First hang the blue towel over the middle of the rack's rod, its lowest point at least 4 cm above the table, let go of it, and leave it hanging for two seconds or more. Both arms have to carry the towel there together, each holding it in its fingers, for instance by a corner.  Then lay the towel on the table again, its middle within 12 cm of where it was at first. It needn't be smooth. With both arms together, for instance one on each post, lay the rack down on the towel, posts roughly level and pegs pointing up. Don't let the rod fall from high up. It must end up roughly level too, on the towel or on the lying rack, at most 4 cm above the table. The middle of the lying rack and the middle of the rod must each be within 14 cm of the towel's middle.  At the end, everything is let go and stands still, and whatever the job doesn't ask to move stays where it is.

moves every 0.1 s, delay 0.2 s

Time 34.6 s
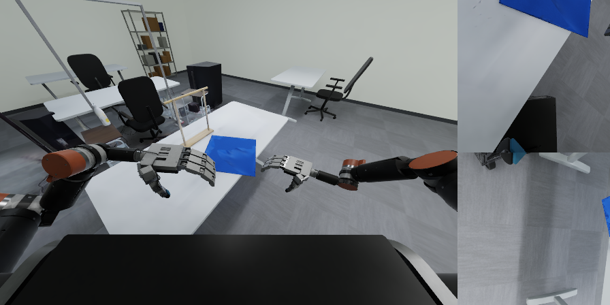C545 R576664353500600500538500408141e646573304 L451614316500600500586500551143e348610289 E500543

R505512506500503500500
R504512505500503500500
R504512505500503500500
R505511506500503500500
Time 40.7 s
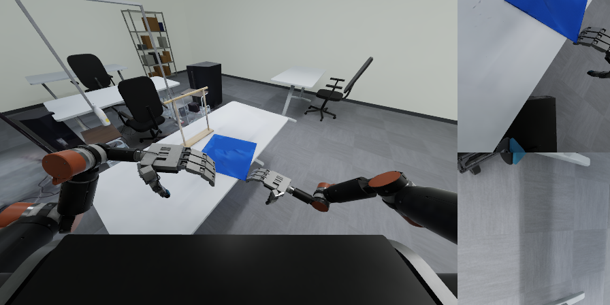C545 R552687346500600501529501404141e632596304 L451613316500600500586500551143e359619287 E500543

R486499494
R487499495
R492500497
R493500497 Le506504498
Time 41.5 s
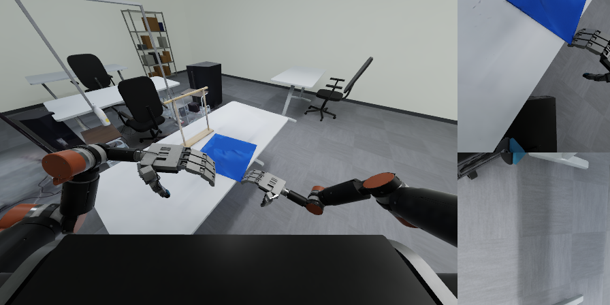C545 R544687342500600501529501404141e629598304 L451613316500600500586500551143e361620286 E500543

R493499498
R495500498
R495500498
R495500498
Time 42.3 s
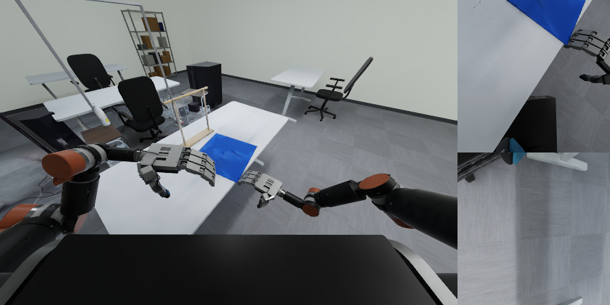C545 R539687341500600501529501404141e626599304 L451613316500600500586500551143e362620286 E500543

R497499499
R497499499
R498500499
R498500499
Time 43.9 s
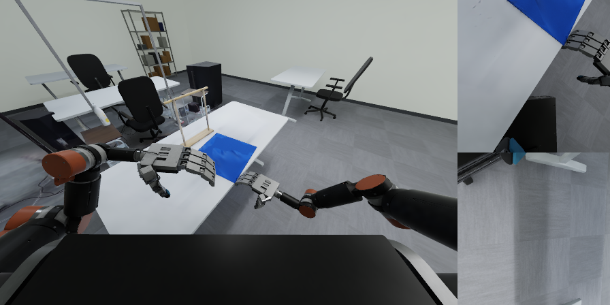C545 R534687339500600501529501404141e624601304 L451613316500600500586500551143e365621286 E500543

hold
hold
R504496499 L501500500
R509491498500499500500 L501501500
R511490497500498500500 L501501500500499500500
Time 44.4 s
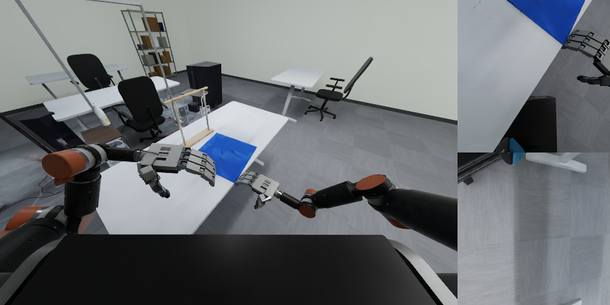C545 R535686339500600501529501404141e625600304 L451613316500600500586500551143e365621286 E500543

R510490497 L502501500
R510490497500498500500 L502501500
R509492497 L502501500
R508491500500496500490 L503502500500499499488
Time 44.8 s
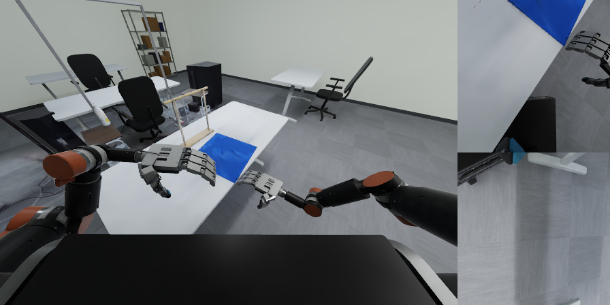C545 R539682338500600500532501405141e629596305 L452614316500600500586500551143e365622285 E500543

R507489500500494500490 L505503500500498499488
R508488502501494500500 L505504499
R508488502500494500500 L505504499500499500500e509506496
R509488502500494500500 L506504500500498500500e510506495
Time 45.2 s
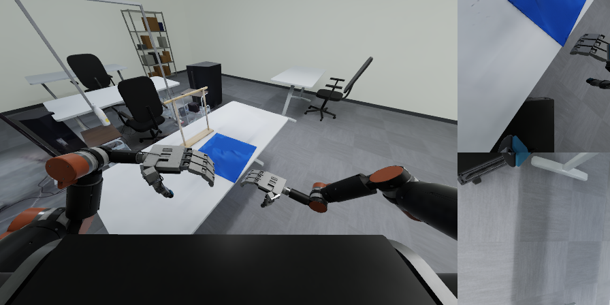C545 R542678337499600500538500407128e632591306 L453615316501600500585499553128e366623284 E500543

R508488502501495500500 L506503499
R508488502501495500494 L505503499500498500494
R508488501500494500494 L505503500500498499494
R508488502501494500500 L506504500
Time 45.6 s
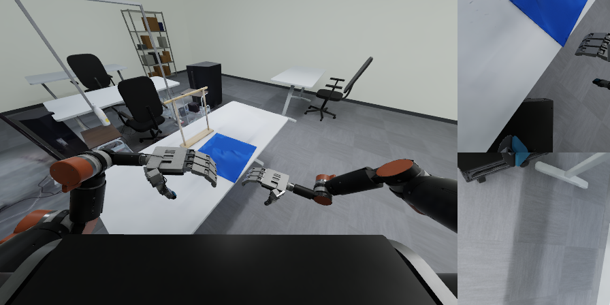C545 R545673338499600500546501411128e633584307 L455617316501600500584499555129e369625283 E500543

R508488502501494500500 L506504500500498500500
R508488501500494500500 L506504499
R507488502500494500500 L505504499
R507489502501494500493 L505503500500499500493
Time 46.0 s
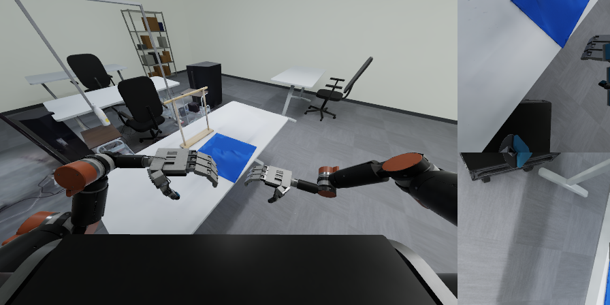C545 R548668338498600500554501416121e634578308 L458618316501600501582498557122e370627281 E500543

R508488501501494500493 L505503500500498499493e510506494
R508488501500494500500 L506504499500498499500e511507492
R508488502500494500500 L506504499
R507488502501494500500 L505504500500498500500
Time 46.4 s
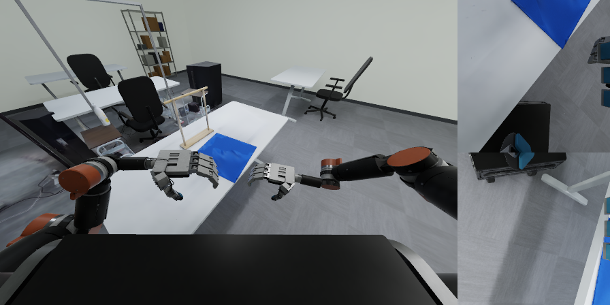C545 R551663338498600500561501421113e634573309 L460620316502600501581498559113e372629280 E500543

R507489502501494500500 L505503500
R507489501500494500493 L506503499500499500493
R507488501500494500493 L506504499500498499493
R508488502501494501500 L506504499e510506493
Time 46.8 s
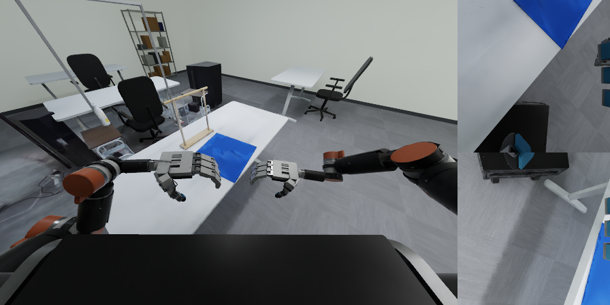C545 R554658339498600500568502427112e634569309 L462621316502600501579498561113e375630278 E500543

R508488502501494501500 L505504499500499500500e511505494
R507488501500494500500 L506503500499498500500
R506489501500495500500 L505503500
R507490501501495500493 L505503499500499499493
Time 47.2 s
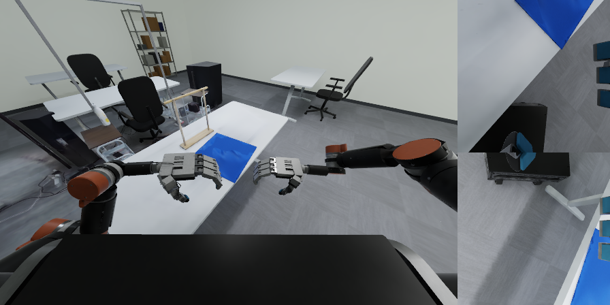C545 R558653339497600500575503433105e633566309 L464623315503600501578497563105e378632275 E500543

R508489501501494500493 L506504500500498499493
R507488501500494500500 L506504499
R507488502500494500500 L505504499500499500500
R507488502500494500500 L505504500501498500500e511504492
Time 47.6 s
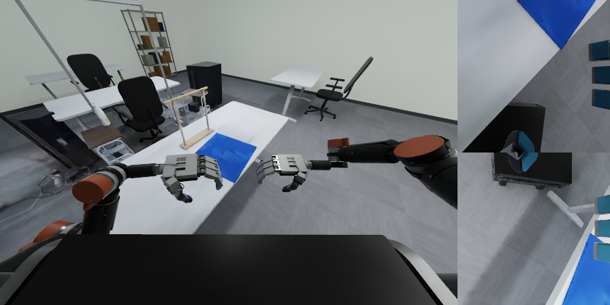C545 R561648339496600500580503440096e632564310 L467625315504600500576497565097e380633273 E500543

R507489501500494500500 L505503500e512504492
R507489501501494501494 L506502499499499499493
R507489502501495501494 L506503499499498499493
R506490501500495500500 L505504499
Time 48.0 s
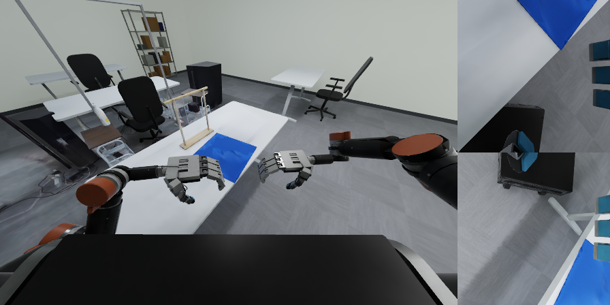C545 R564643340496600499585503448096e630563310 L469626315504600501575496566096e383635271 E500543

R505490501500495500500 L505503499500499500500
R505491501500496500500 L504503500
R505492501500496500500 L504503500500499500500
R504493501501496500500 L503502500e510503493
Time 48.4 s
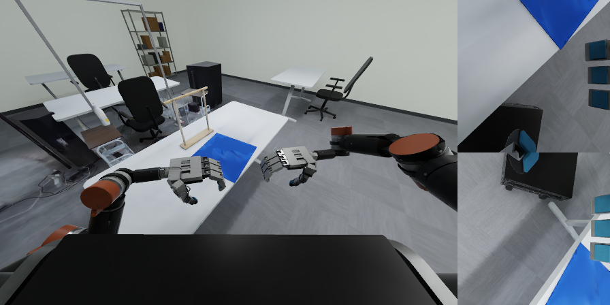C545 R566639340495600499588504454089e628563311 L470627315504600501573496568089e384636269 E500543

R503494501501497500500 L503501499500499500500e511503493
R502497500 L503500499
R502497500500498500494 L502501500500499499495
R503495500500497500494 L502501500500499499495
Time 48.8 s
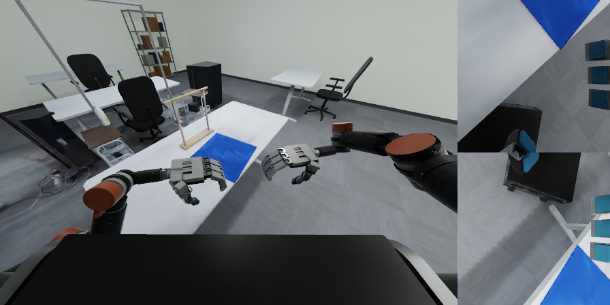C545 R568636340495600500591504458089e626564311 L472628315504600501572496569089e388637267 E500543

R502495501 L502501500
R502496500500498500500 L502501500
R503496500 L502501500
R502497501500498500500 L502501499e509501495
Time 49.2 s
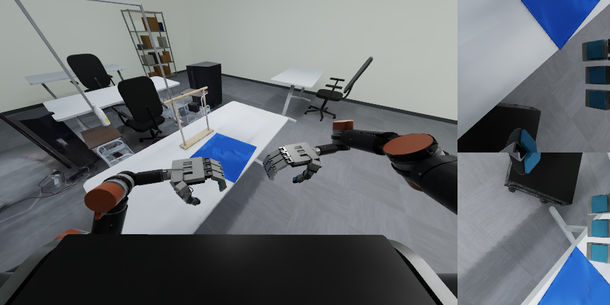C545 R569634340495600500592504461082e625564312 L473629315505600501572496570083e388637266 E500543

R502497500 L502501499e510501494
R501498500500499500500 L502500500500499500500
R502497500 L501501500
R501498500500499500500
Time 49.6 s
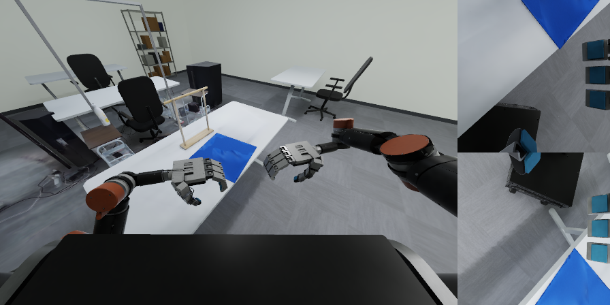C545 R570633340495600499593504464082e623565312 L473629315505600501571496570083e391637265 E500543

R501498500500498500500e494505501 L501500500
R501498500 L501500500
R502498500 L501500500
R502498500500499500500 L501501500e508501495
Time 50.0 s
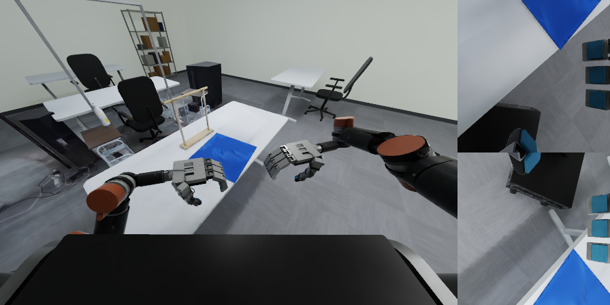C545 R570632340495600499594504465082e622566312 L474630315505600501571496570083e392637264 E500543

R501498500e494505501 L502501500e509501494
R501498500500499500500 L502500500500499499500
R503500500 L501500500
R501499500500499500500 L501501499
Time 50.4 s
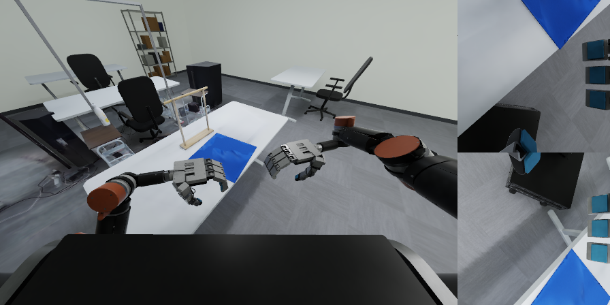C545 R571631341495600499594505466082e620566312 L474630315505600501571496570083e394638263 E500543

R501498500
R501498500500499500500 L501500500
hold
hold
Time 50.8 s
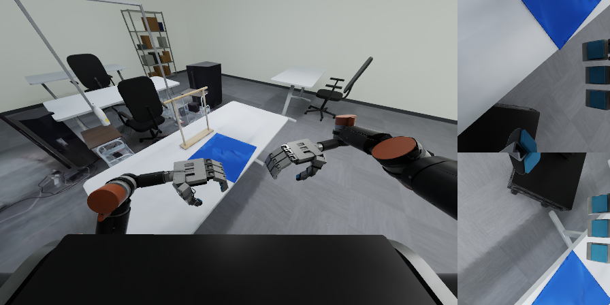C545 R572630341495600499595504468082e619567312 L474630315505600501570495571083e394638263 E500543

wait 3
B504498503
B509495507
B513492511
B516490512
B518489514
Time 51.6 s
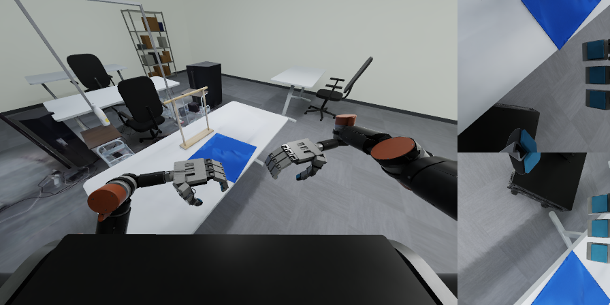C545 R572630341495600499595504468082e619568313 L475630315505600502570495571083e394638263 E500543

B518489515
B519489516
B519488516
B519488516
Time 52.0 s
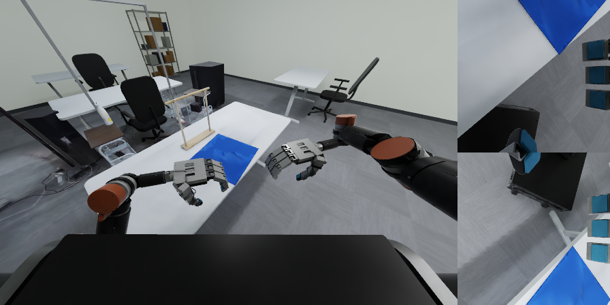C544 R574628346495600499595504469082e622565318 L477627319505600502570495572083e397635266 E500543

B518488516
B518488516
B518488516
B518488516
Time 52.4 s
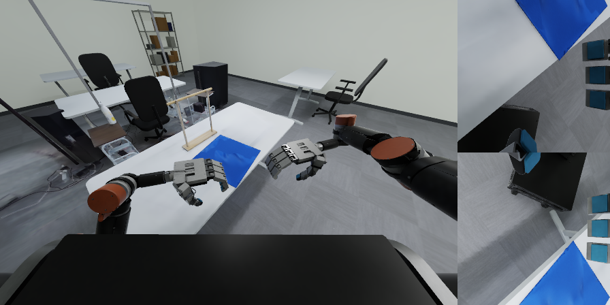C544 R576628341495600499595504469082e623566312 L479628315505600502570495571083e398636262 E500543

B519488516
B519488516
B519489516
B519489516
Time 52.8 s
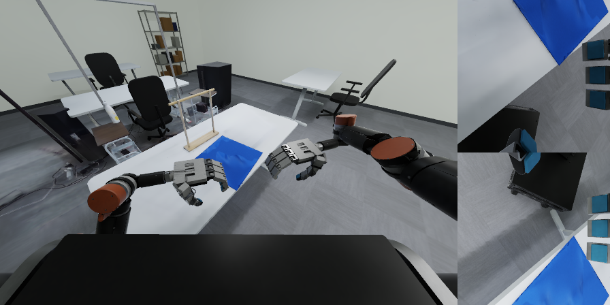C545 R574629342495600499595504468082e622566314 L477629318505600502571495570083e396637265 E500543

B518489516
B518488516
B518488516
B518488516
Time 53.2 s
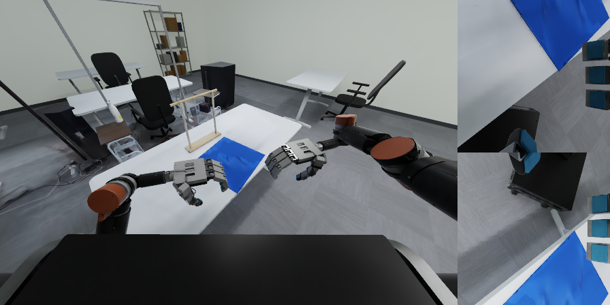C544 R574628345495600499595504469082e622565318 L478628319505600502570495572083e398635266 E500543

B518488516
B518488516
B518488516
B518488516
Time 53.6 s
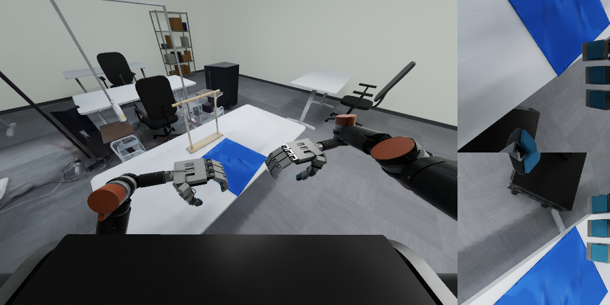C544 R575626343495600499595504469082e623563315 L478626317505600502570495571083e398634264 E500543

B519488516
B519488516
B519488516
B518488516
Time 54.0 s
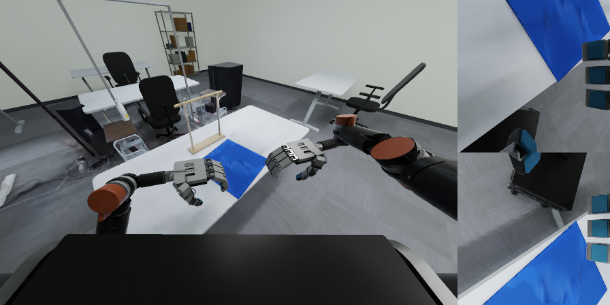C545 R572624343495600499595504469082e620561315 L476624316505600502570495572083e396631263 E500543

B518488516
B518488516
B518488516
B518488516
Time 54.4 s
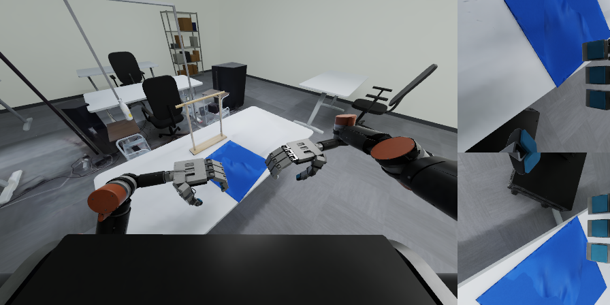C544 R571626341495600499595504469082e619563313 L474625315505600502570495572083e394633262 E500543

B518488516
B518489517
B518489516
B518489516
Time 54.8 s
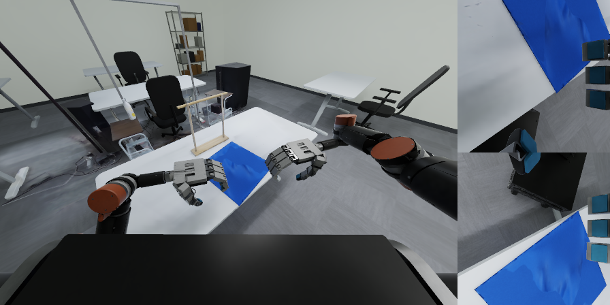C544 R574625339495600499595504469082e621562311 L477624314505600502570495571083e397632261 E500543

B518488516
B518488516
B518488516
B518488516
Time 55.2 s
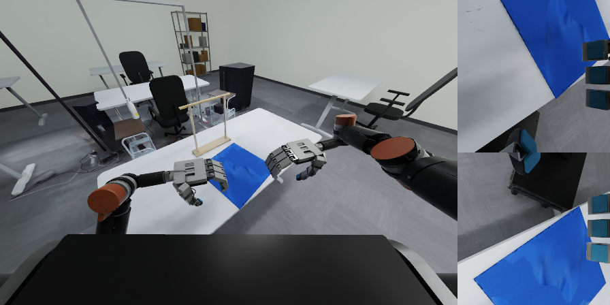C543 R577625346495600499595504468082e625562318 L480625321505600502570495571083e400632268 E500543

B518488516
B518488516
B518488516
B518488516
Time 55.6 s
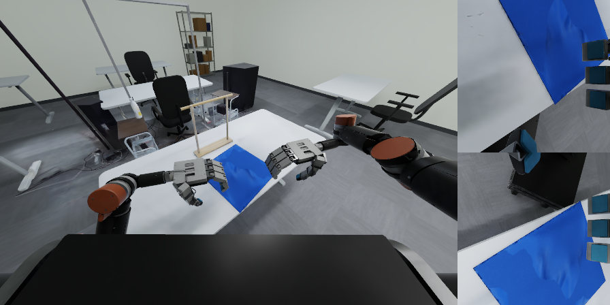C544 R573627343495600499595504468082e620565314 L476627318505600502571495571083e395635265 E500543

B518488516
B518488517
B518488517
B518488516
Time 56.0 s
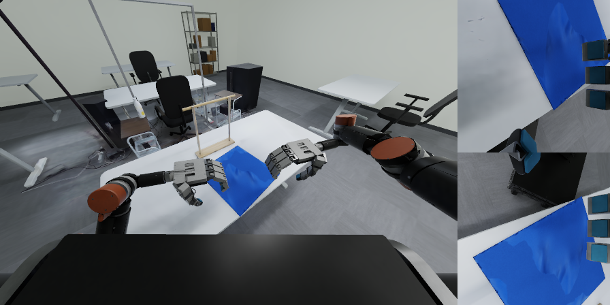C545 R576628345495600499595504470082e624565317 L480628318505600502569495572083e400635265 E500543

B518488516
B518488516
B518488516
B518488516
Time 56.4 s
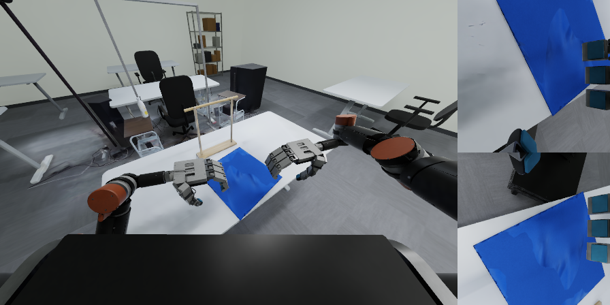C544 R572628343495600499595504469082e620565315 L476628317505600502570495571083e395636264 E500543

B518488516
B518488516
B518488516
B518488516
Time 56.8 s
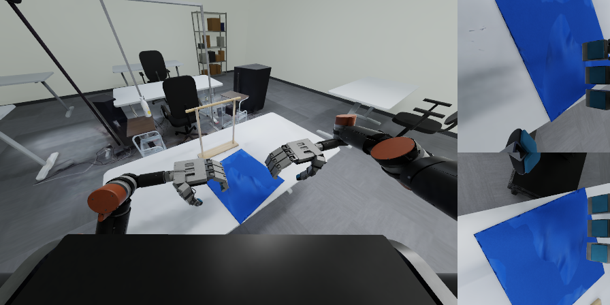C544 R575629349495600499595504469082e623566321 L478629323505600502570495571084e398637270 E500543

B518488516
B518488516
B518488516
B518488516
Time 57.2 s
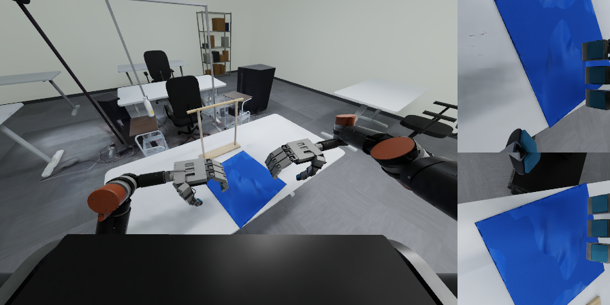C544 R572630342495600499595504469082e619567314 L475630316505600502570495571084e395637263 E500543

B518488516
B518488516
B518488516
B518488516
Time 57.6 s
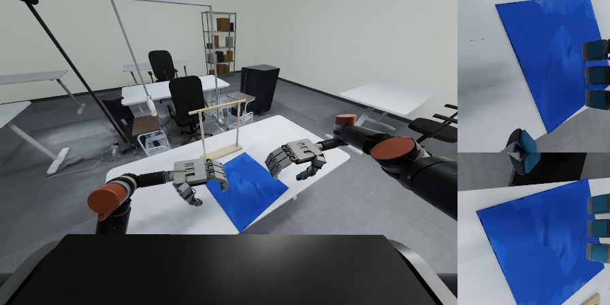C544 R574627346495600499594504467082e621564317 L476627321505600501571495570084e395635269 E500543

B518488516
B518488516
B518488516
B517488517
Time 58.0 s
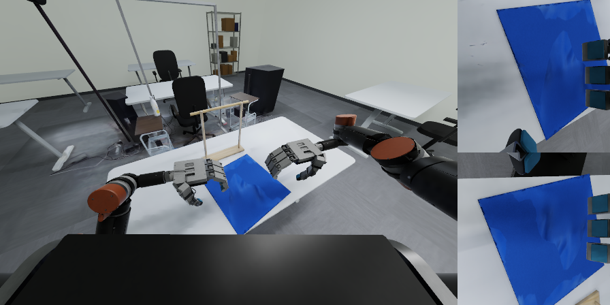C544 R575627344495600499595504469082e622564316 L478627318505600502570495571084e398634265 E500543

B517488516
B517488516
B518488516
B518488516
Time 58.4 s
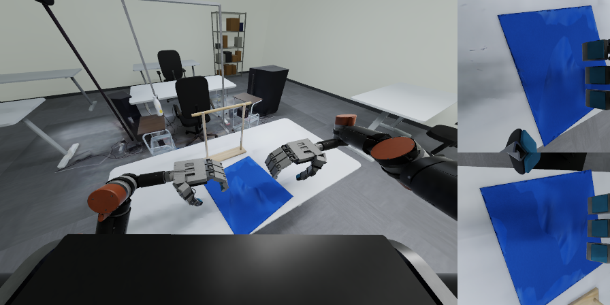C546 R576628341495600499595504468082e623565313 L479627316505600502571495571084e398635264 E500543

B518488516
B518488516
B518488516
B518487516
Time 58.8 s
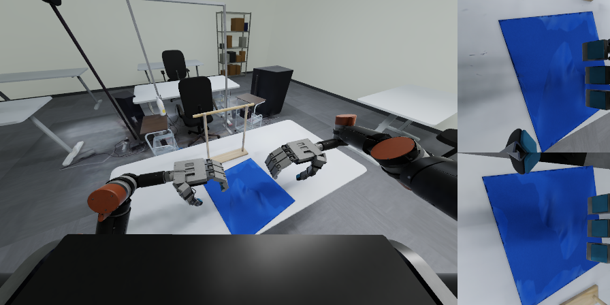C544 R576629344495600499595504470082e624566317 L480629317505600502569495572084e400636263 E500543

B517487516
B517487516
B517488516
B518488516
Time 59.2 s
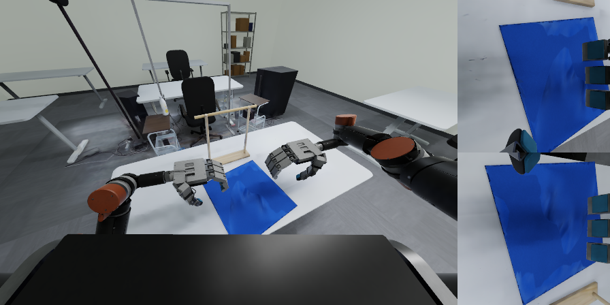C544 R572627344495600499595504469082e620564316 L475627318505600502570495571084e395635265 E500543

B518488516
B518488516
B518488516
B518488516
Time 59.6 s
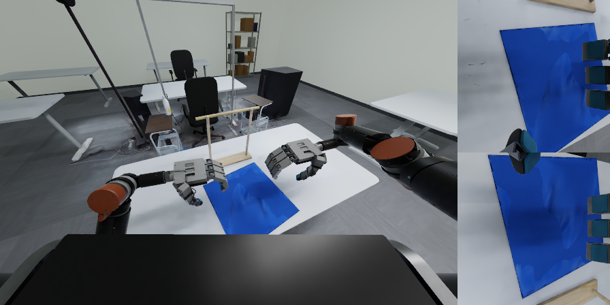C544 R572627345495600499595504469082e620565317 L475627319505600502570495572084e395635265 E500543

B517488516
B517488516
B517488516
B518488516
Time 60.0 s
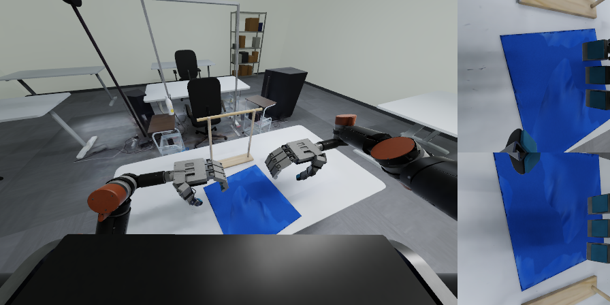C545 R574628344495600499595504469082e622565316 L477628318505600502570495572084e397635265 E500543

B518488516
B518488516
B518489516
B518489516
